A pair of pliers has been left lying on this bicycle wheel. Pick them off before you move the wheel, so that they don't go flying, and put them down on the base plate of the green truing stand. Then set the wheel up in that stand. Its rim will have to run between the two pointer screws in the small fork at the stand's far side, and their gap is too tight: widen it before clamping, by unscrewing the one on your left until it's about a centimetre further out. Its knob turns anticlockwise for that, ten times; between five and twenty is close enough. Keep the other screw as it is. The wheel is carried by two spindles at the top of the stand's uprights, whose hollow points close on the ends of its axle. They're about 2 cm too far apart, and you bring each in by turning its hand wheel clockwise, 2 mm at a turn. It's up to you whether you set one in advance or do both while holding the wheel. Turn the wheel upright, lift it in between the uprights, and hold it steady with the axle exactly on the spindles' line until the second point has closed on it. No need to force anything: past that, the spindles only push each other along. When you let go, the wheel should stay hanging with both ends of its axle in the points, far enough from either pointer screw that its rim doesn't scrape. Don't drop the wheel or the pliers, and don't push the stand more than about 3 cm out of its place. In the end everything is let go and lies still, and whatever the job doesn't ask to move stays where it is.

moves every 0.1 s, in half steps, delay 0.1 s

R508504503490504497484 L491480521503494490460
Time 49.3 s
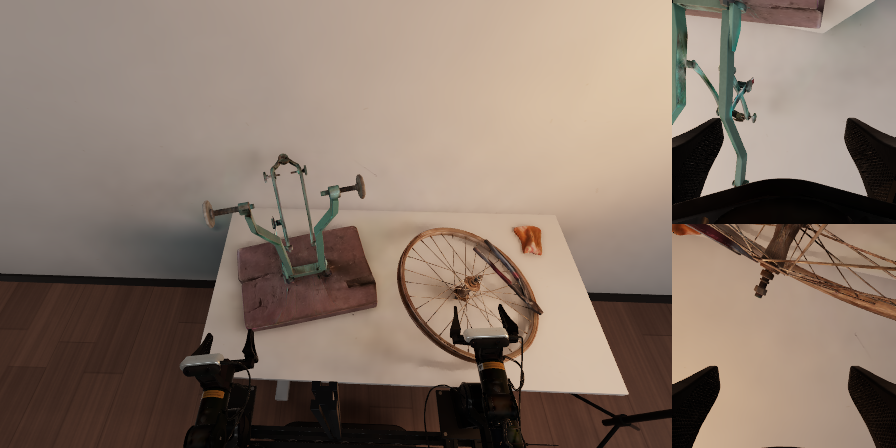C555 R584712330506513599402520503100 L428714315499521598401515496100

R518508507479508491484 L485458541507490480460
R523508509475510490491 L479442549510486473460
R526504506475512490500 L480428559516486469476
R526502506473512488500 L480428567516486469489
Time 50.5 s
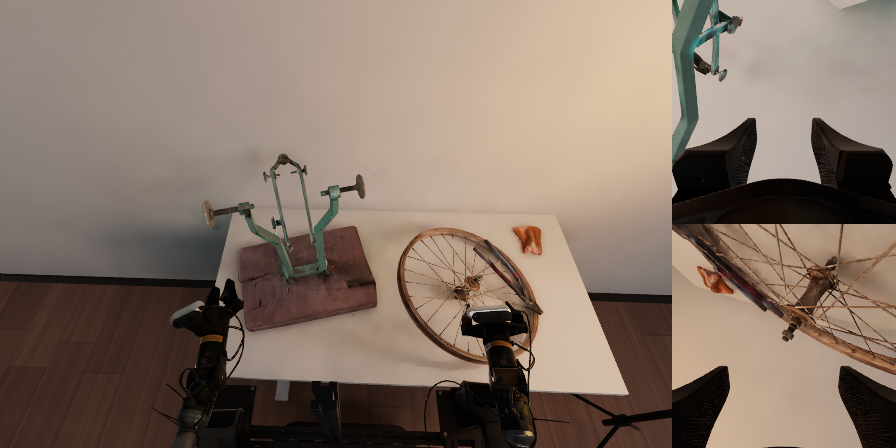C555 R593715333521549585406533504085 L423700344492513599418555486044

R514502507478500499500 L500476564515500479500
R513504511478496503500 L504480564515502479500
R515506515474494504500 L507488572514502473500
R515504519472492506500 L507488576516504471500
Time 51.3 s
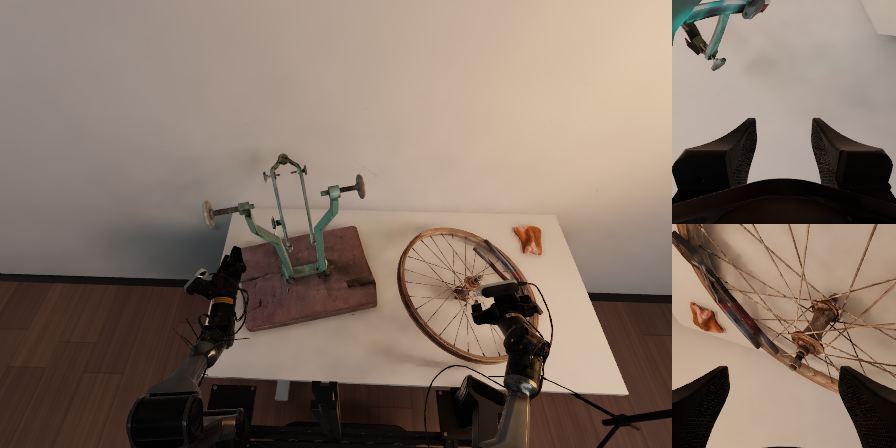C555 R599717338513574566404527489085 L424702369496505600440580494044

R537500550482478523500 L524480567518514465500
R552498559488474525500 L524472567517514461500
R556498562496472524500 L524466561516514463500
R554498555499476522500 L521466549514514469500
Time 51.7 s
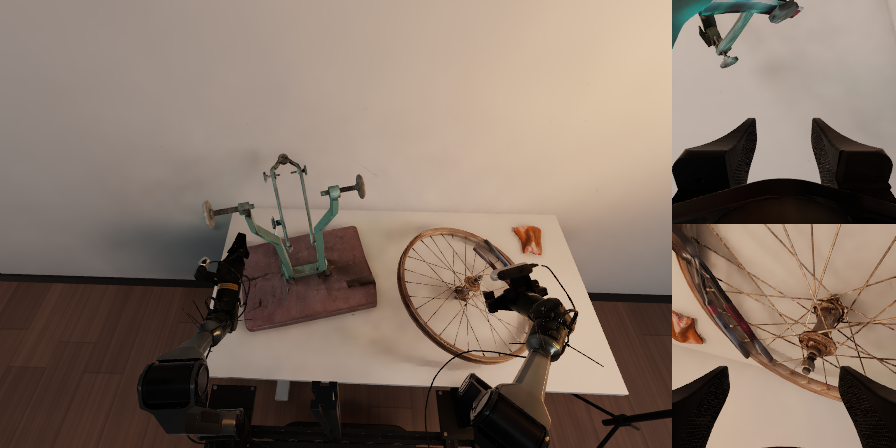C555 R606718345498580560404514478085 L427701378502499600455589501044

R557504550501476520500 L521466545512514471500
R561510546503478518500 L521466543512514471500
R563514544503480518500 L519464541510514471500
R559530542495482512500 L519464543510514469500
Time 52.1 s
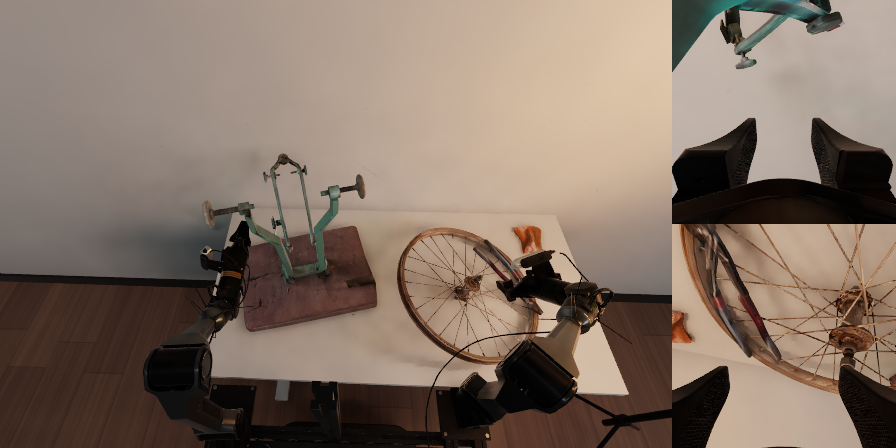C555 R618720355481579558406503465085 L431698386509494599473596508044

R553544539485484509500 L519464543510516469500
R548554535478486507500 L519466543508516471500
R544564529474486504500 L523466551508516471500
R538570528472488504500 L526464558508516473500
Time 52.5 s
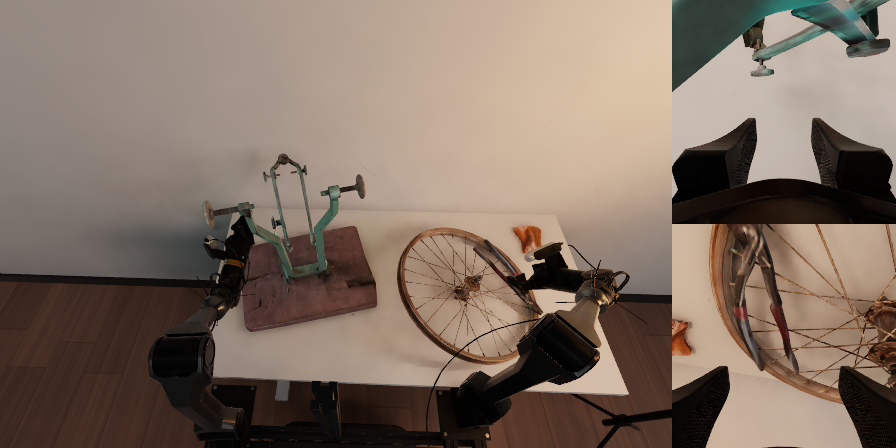C555 R628728362474583549409496459085 L434694393515489598491599513044

R534568524474488502500 L526468560506514474500
R521548515480492503500 L519476543505510482500
R508526505488494503500 L523484539501506490500
R498508498494496502500 L525486538
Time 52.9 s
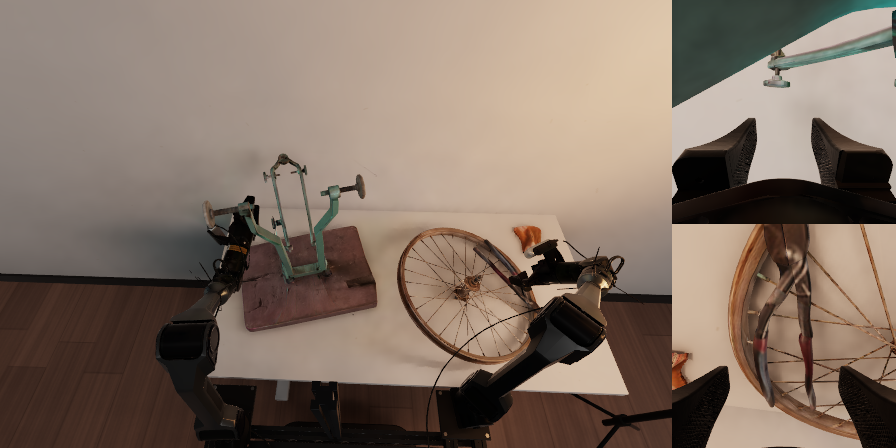C555 R633738365472588538411491455085 L436691402518484597503599516044

R494500498 L525486540
R494500498 L520488535
R494500498 L514488529
R496500498 L512488523
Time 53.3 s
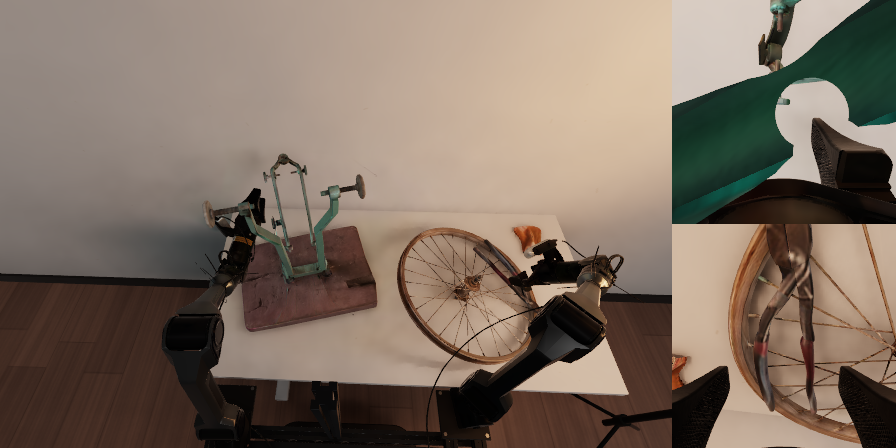C555 R633738365472588538411491455085 L440690407520485597503599515044

R496500498 L511488521
L509488519
L509488519
L509488517
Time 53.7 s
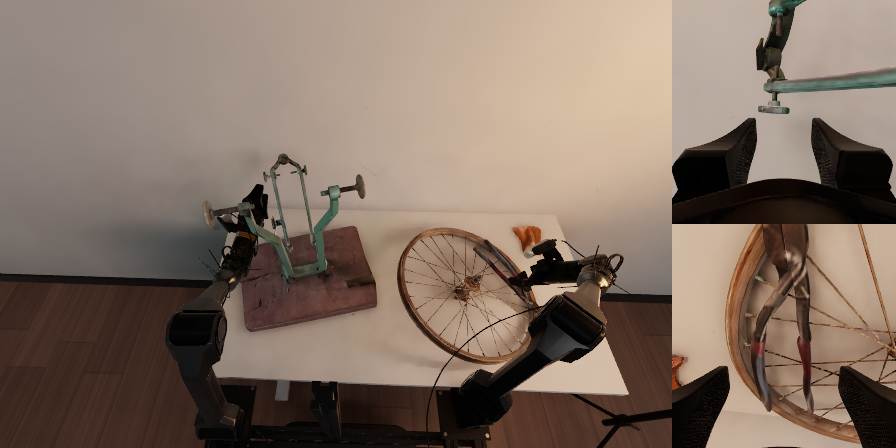C555 R632738365471588537412490454085 L441690410519485597504599515044

L507490514
L507490508
L504490504
L502490502
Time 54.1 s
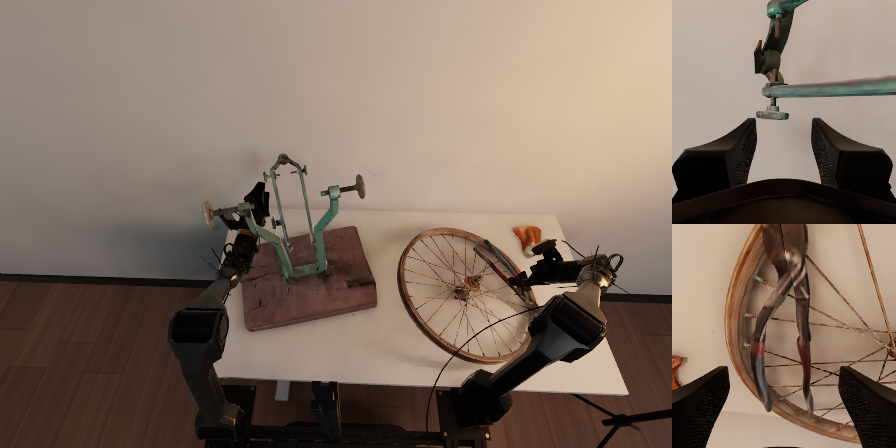C555 R632738365471588537412490454085 L442690412519485597504599514044

L502490502
L502490502
L502492502
L500494502
hold
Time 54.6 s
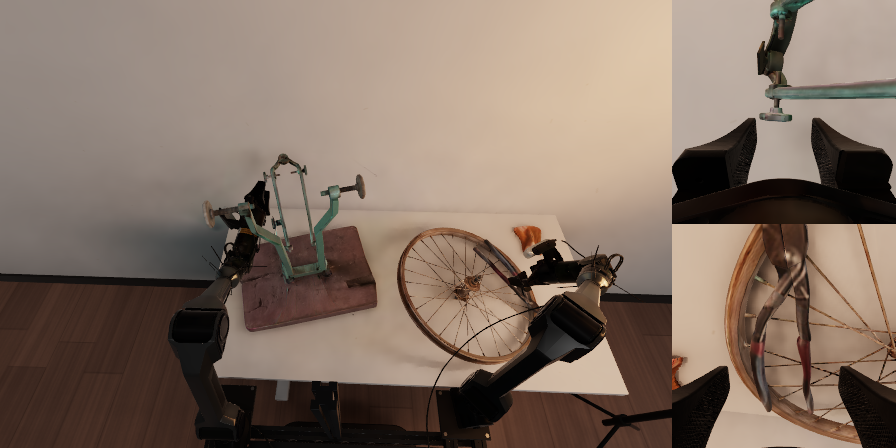C555 R632738365471588537412490454085 L442689412519484597503599515044

hold
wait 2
R492514505498498502500 L500494502502502500500
R482528507498496504500 L498486504
R484526507 L498488502
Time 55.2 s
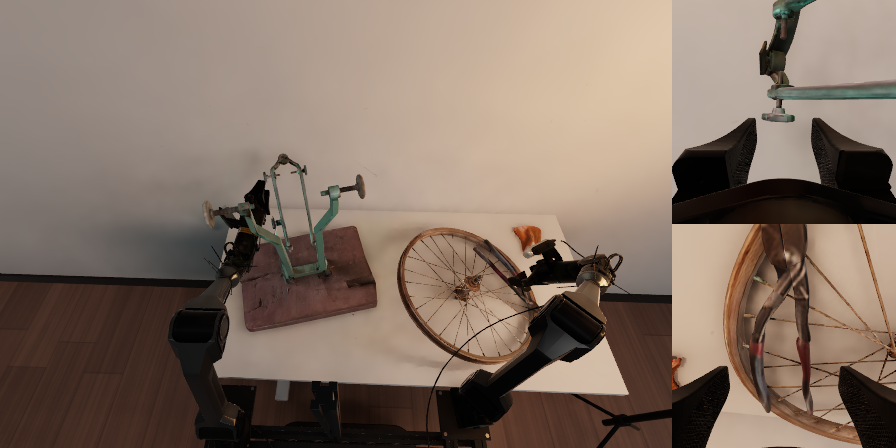C555 R631739365469588536412488453085 L442687413519483597504599516044

R486530505498498504500 L501490510
R490530507498498504500 L503494516
R491532509 L505496520
R492522507 L505500514
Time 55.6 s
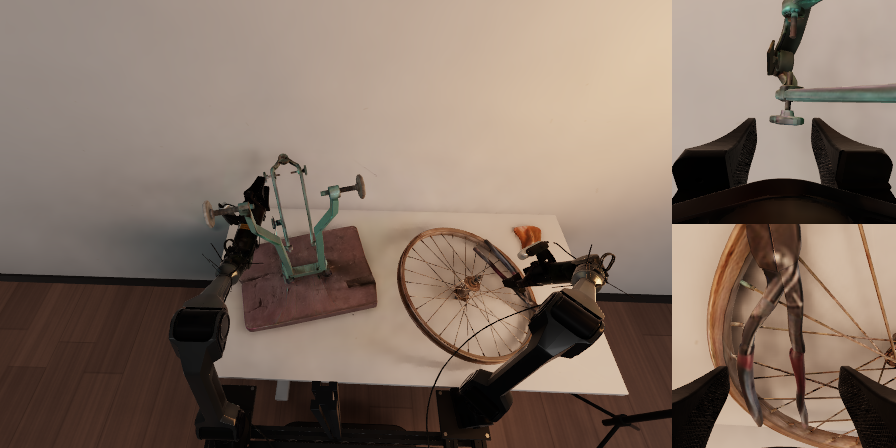C555 R629744365467588533414485452085 L442686415519483597504599517044

R494518506502500502500 L507502510
R494518506 L507500510
R494520506500500502500 L509500511
R494520506 L509500511
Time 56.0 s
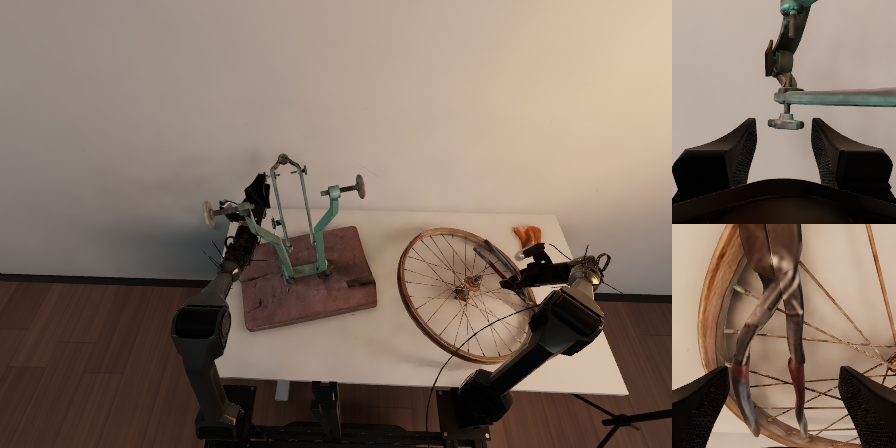C555 R628746365466588532414484452085 L443686417519483597503599517044

R494520506500500502500 L509500511
R494518506 L507500510
R494514504 L504500506
R494510504 L504500502
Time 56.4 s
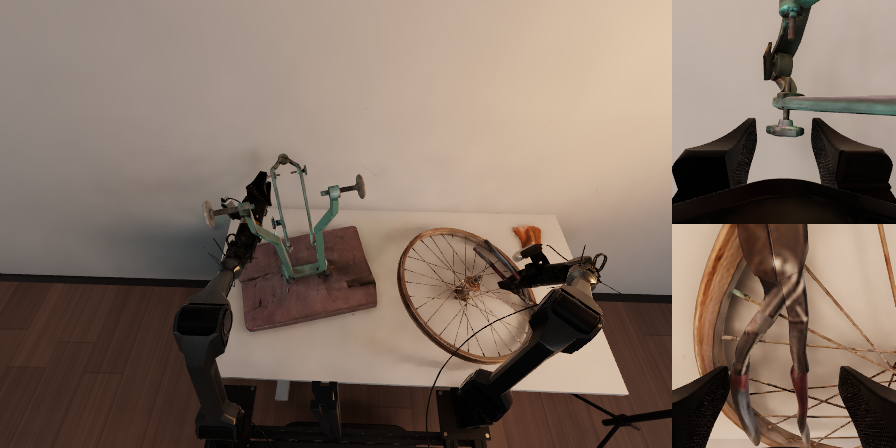C555 R628748366466589531414484452085 L443686418519483597503599517044

R492508503 L504500500
R492506503 L504502500
R492506503
R492506503
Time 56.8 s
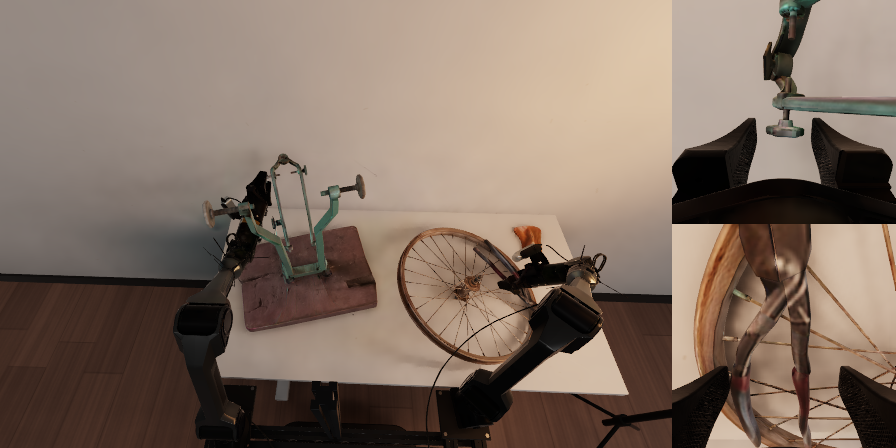C555 R628749366466589532414484452085 L443686419519483597504599516044

R494506502
R494504500
R494502498
R494502498
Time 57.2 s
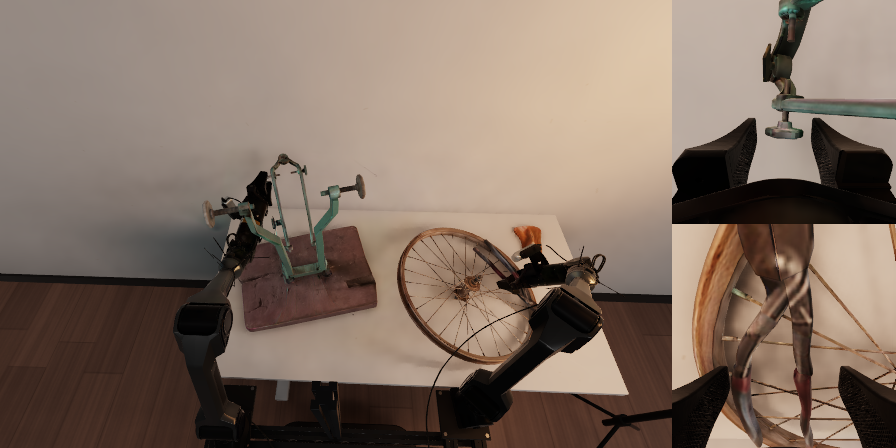C555 R628749367466588532414484452085 L444686419519483597504599516044

R496502498
hold
hold
R504496500
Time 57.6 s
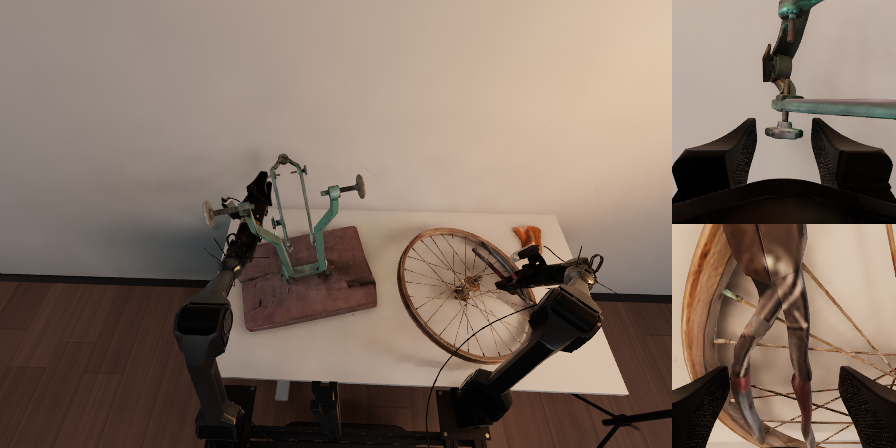C555 R626750366465588532414483452085 L444686419519483597504599516044

R504496500
R504496500
R504496500
R504496500500500500460 L500508502
R504496500500500500460 L500516502
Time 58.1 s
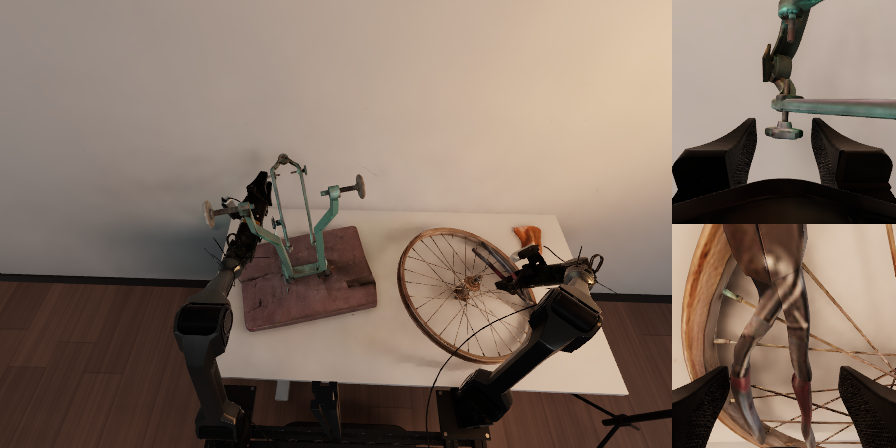C555 R627750367465588532414483452071 L444686419519484597504599516044

R502496500500500502460 L494522530
R500498498500500502460 L488524555
R500498500500498502460 L484524559
R500500500500498500460 L481520553
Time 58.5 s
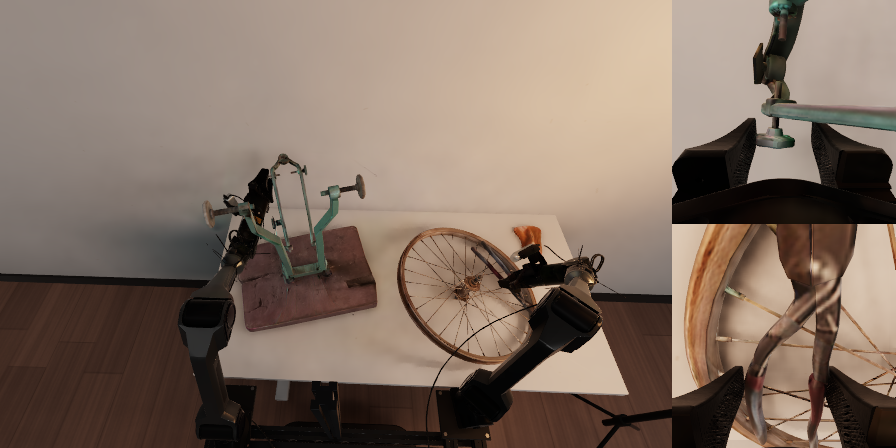C555 R627749367464588532414483451062 L444687425520480596504598519044

L481516549
L484496531492498501500
L487482513492498501500
L490480501494498500500
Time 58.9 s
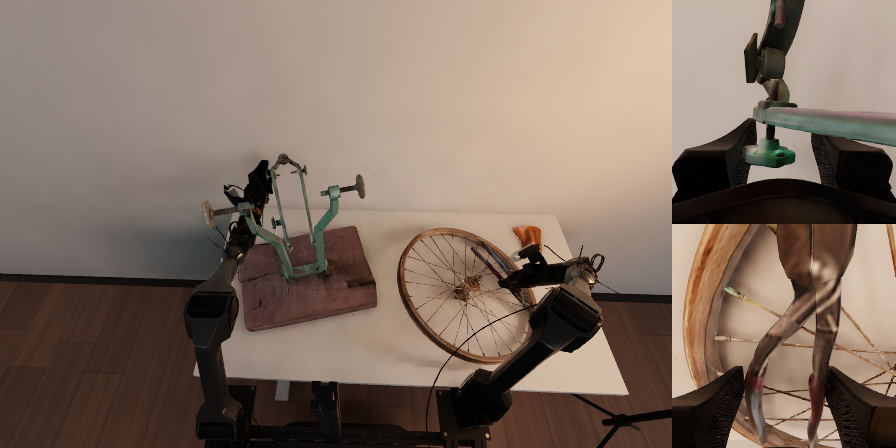C555 R627749367464588532415483451062 L443686430521481596504598519044

R502490500 L490482497
R502480500 L490482497
R502472500 L490484497
R504466502 L490484497
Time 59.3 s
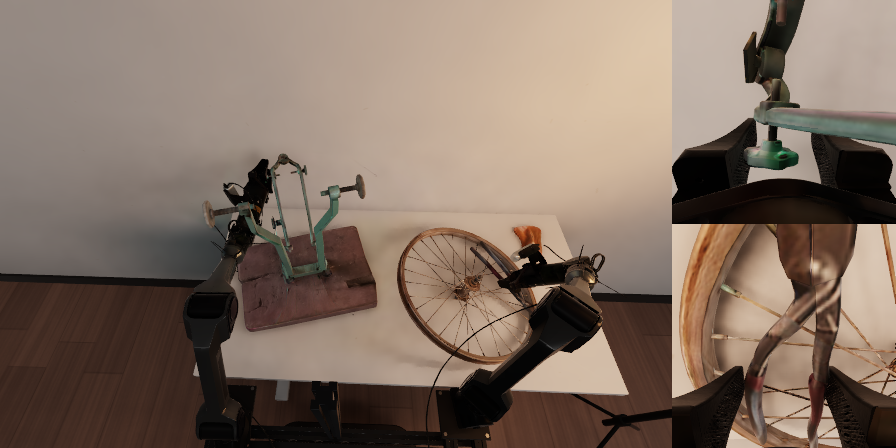C555 R626749366462587531416481450062 L443686431521484596504599516044

R506464502 L490484497
R508466503502504496490 L490484497
R508468503502504496490 L492486497
R508470501502504496490 L494492498
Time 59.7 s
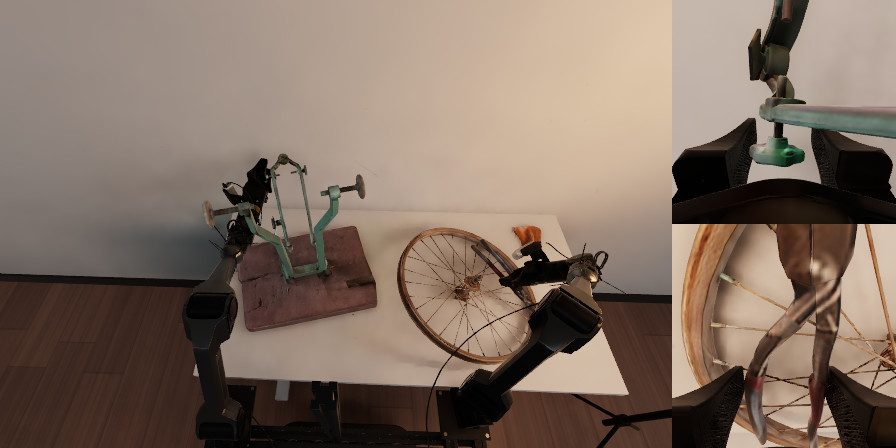C555 R626745366462587530416481450062 L442684430520483596504599516044

R508470501502504496490 L498496500
R508472501502504494490
R508478503502502494490
R508482503504502494490
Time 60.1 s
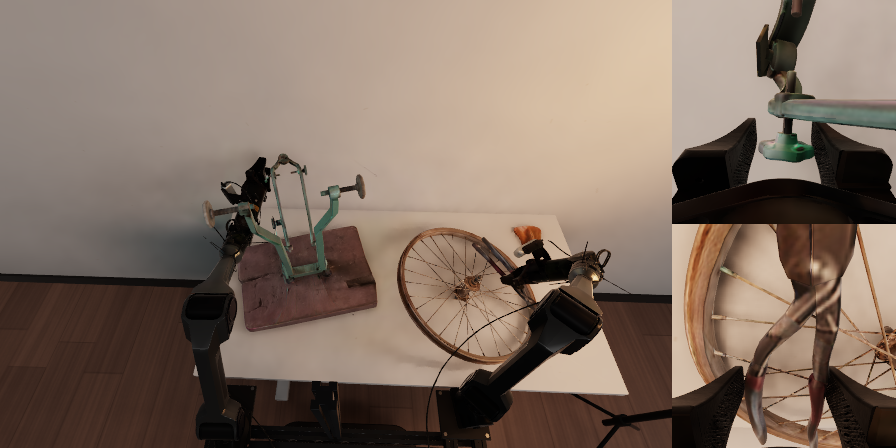C555 R626743366462587530415481450062 L442684430520483596504598517044

R508486503
R506486504
R506488504
R506488504
R506492502
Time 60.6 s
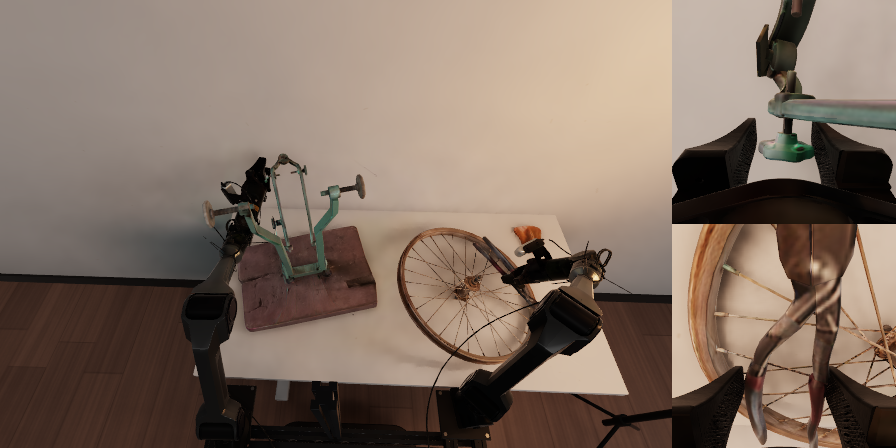C555 R626741366463588531415482450062 L442684430520483596504598517044

R506496502
R504498502
R504500502
hold
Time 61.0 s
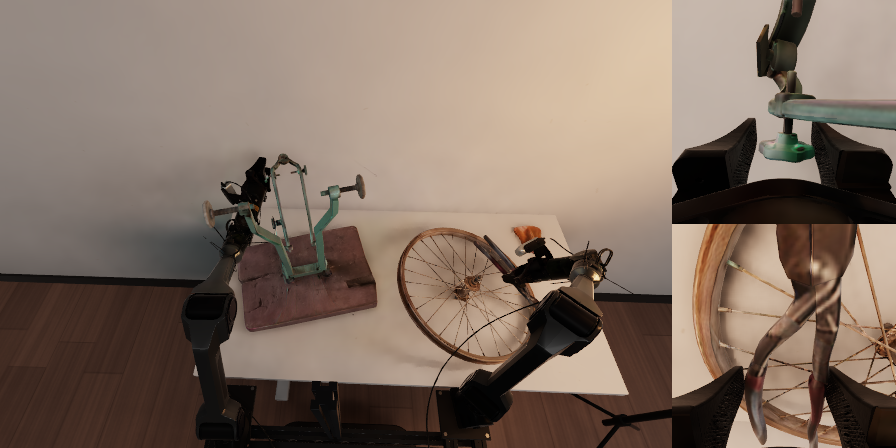C555 R626740367464588532415483450062 L442684430520483596504598517044

hold
hold
hold
R496472502504504496490 L500496498
R490442505507508489490 L500490498
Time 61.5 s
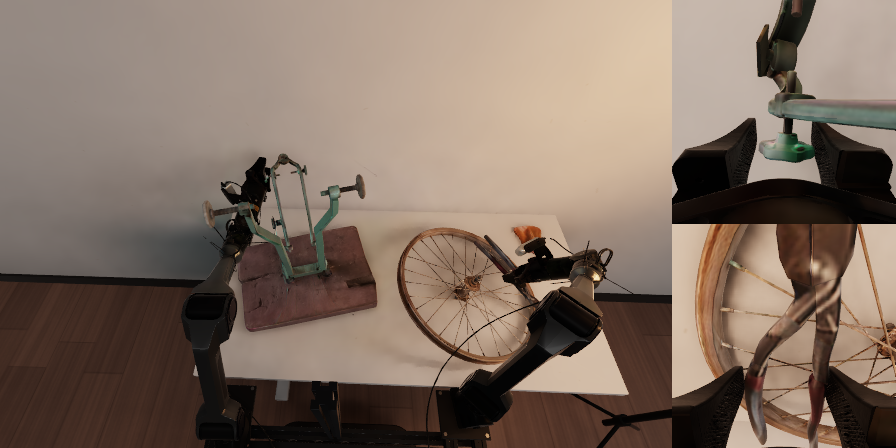C555 R627740367465588532414484451062 L442684430520483596504599517044

R486422507511512485490 L500486496
R463428512509508487490 L506478476
R441442518503504492490 L511472453
R427452521500500494490 L514472437
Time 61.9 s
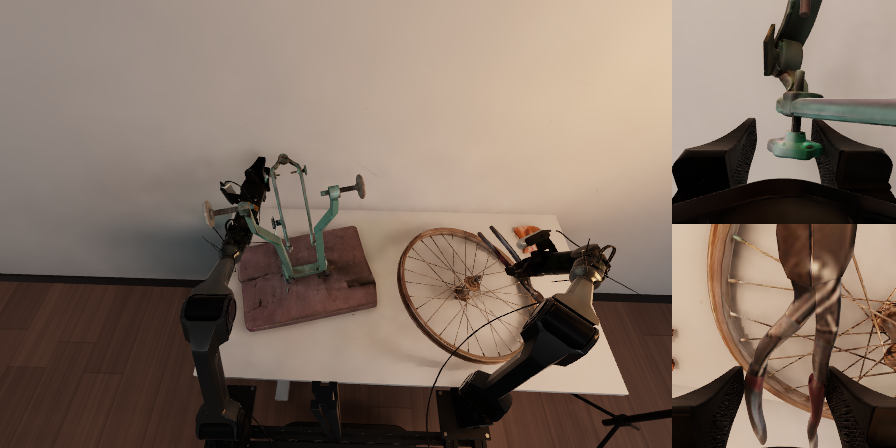C555 R623727368474588539411493455062 L442682428520485597503599515044

R447470516 L513476451
R447472514 L511476459506500498500
R439470512 L512476463510500497500
R425464513 L513476461510500497500
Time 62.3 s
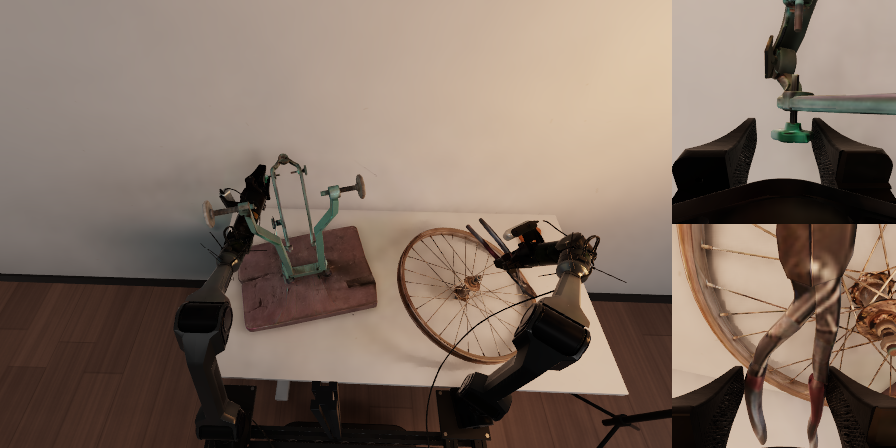C555 R613722371475589538411495455062 L443684421519488597502599511044

R443474512500500498490 L512474469512502497500
R440476508 L509494483510502497500
R434474506 L506514494510502497500
R422468507 L504532500508500497500
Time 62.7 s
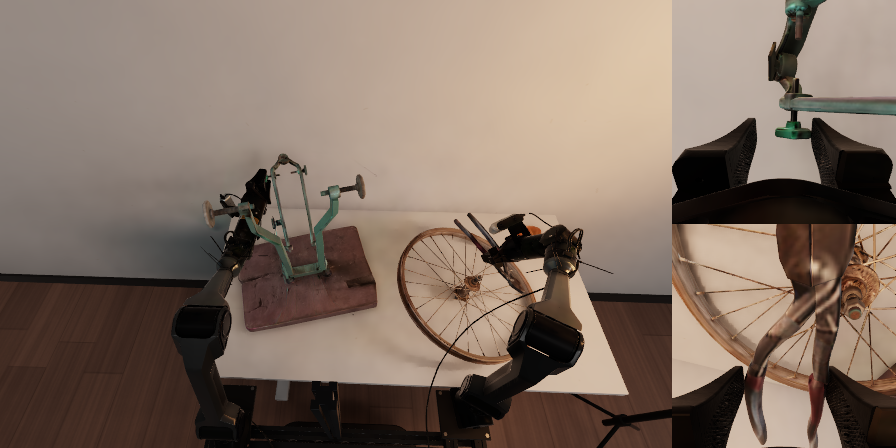C555 R604717372476589538411495455062 L443684419519486597503599513044

R442476508 L502530502506500498500
R441484512 L498534524
R433490516498502498490 L493532545
R419490521 L488528559
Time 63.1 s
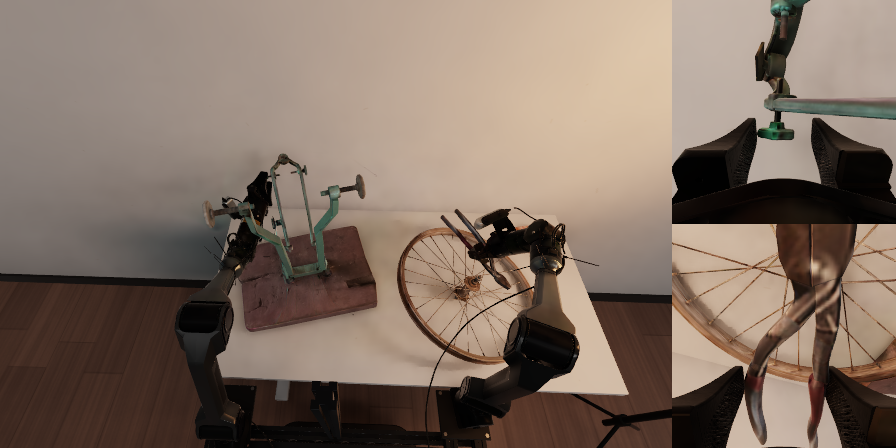C555 R594714373476590537411495455062 L443687421519483597504599517044

R441490518 L491526545
R441494522500502496490 L490524535
R436498528 L492524531494500500500
R422500533500500496490 L492522535492500503500
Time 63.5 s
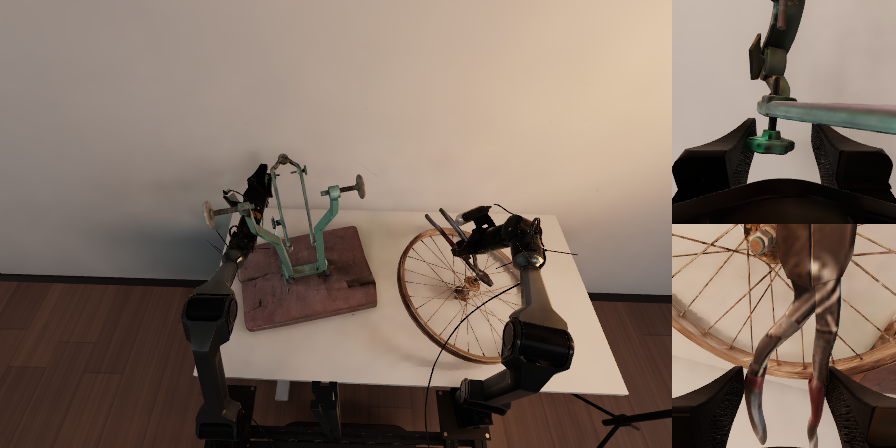C555 R582713375478591535411495455062 L443686427520479596505598520044

R444504528 L494524526492500503500
R444510528498502498490 L497506512492500501500
R436516530 L498486500492500501500
R422520535498500496490 L500468494494500500500
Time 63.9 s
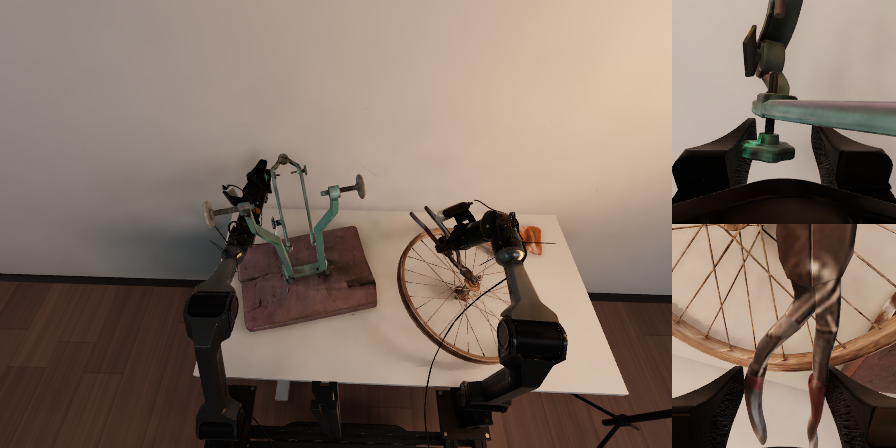C555 R572714377479592533411495455062 L442686431520481596504598519044

R442514528 L500468494
R440514526 L504466472
R433516524 L511472453
R420518527502500496490 L514478439
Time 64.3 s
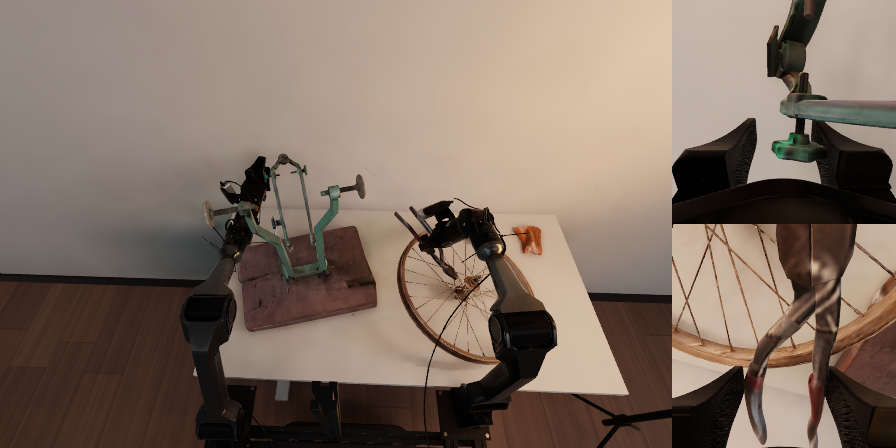C555 R560717381480593531411496455062 L442682428520484597503599515044

R437514522 L511476451
R437514518 L511476459506500498500
R431514517 L512474463510500497500
R417516518 L511476461510502497500
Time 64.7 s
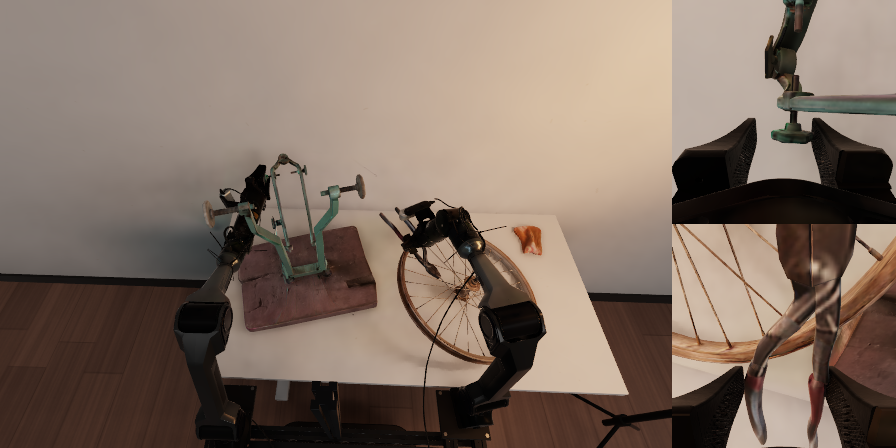C555 R550719382481594530411497455062 L443684422519488597503599511044

R435512514 L510474469512502497500
R435514510506498498490 L507494484510502497500
R428516509506498498490 L506514494510502497500
R416518510506498498490 L504530500510500497500
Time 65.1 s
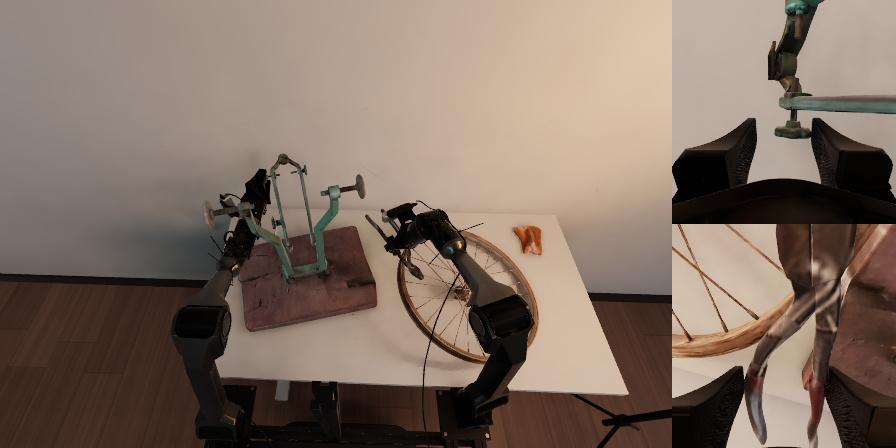C555 R539722382482594530411498455062 L443684419519486597503599513044

R434514508 L504530502506500500500
R434514504506498502490 L498534524
R428518503506498502490 L493532543
R416522502508498501490 L490528559
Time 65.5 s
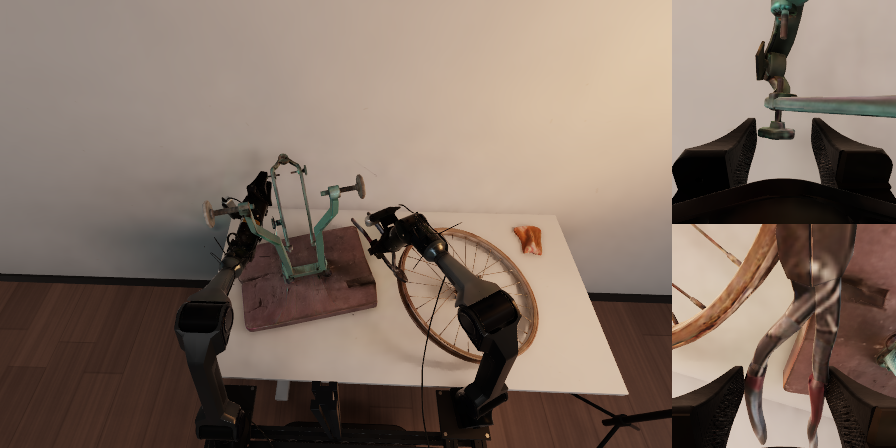C555 R527726381483594531411499454062 L443687422519482597504598517044

R434518502506498502490 L493526545
R438526502506498500490 L490524535
R436534502506498500490 L492524533494500500500
R428546501506500502490 L490522535492500501500
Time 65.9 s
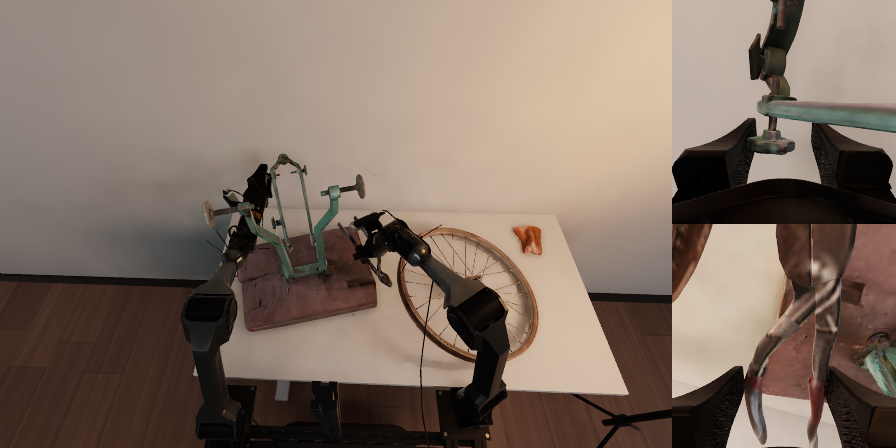C555 R517730380483593532411500454062 L442686428520479596504598520044

R442534502506498502490 L494524526492500501500
R450540501506498502490 L497510512492500501500
R458546503 L498500502492500501500
R460552503 L498492498494500500500
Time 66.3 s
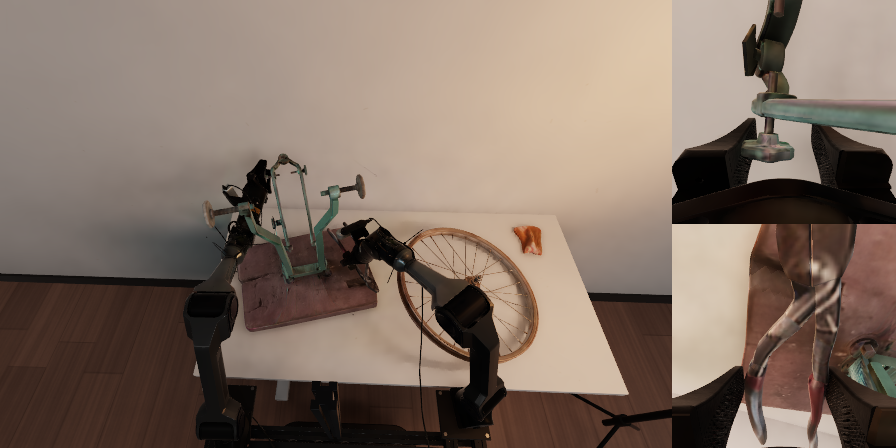C555 R510736379482593533411500453062 L442686431520481596504598519044

R462552499 L500484496
R470540498 L500482496
R480534501 L500482496
R488530503 L500488498
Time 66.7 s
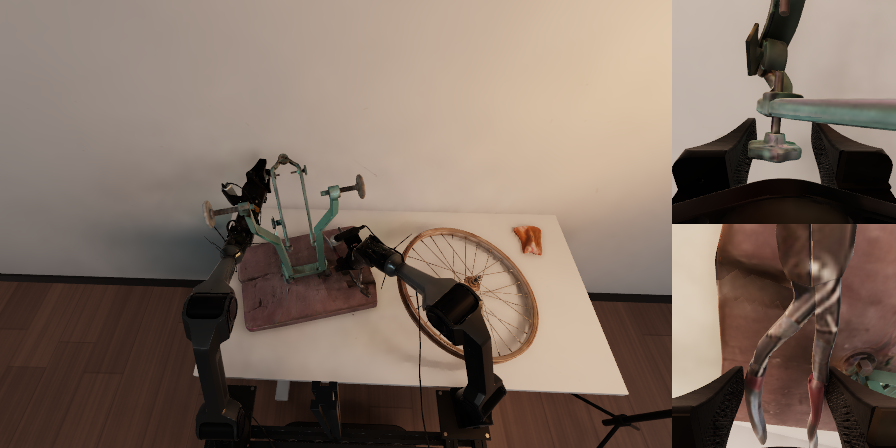C555 R505744378483593533411500454062 L442685430520483597504599516044

R492528505 L500492498
R492526505 L500494498
R492524505 L500494498
R492522503 L500496498
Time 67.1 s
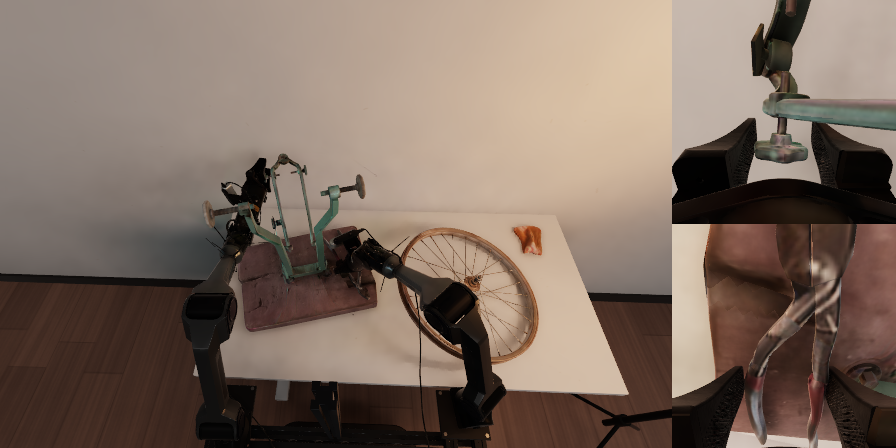C555 R505747378483593533411500454062 L442684430520483597504599516044

R494522502 L500496498
R494520502
R494516502
R494514502
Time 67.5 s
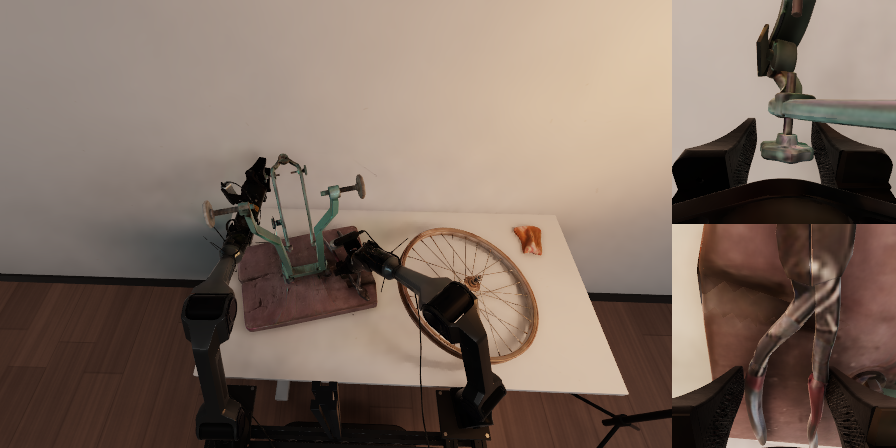C555 R505749378482592534411500454062 L442684430520483597504599517044

R494512500
R494512500
R494512500
R494512500
